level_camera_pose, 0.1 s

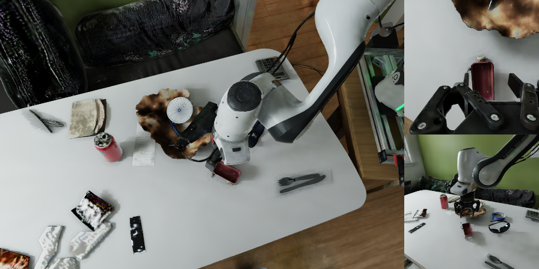R 48 776 317, -11 99 2, 57 5 82, 68. Camera 881, 0 89 46, 100 0 0
R512694329489599502557505582068

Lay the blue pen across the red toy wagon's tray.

R507693337488599499567509574068
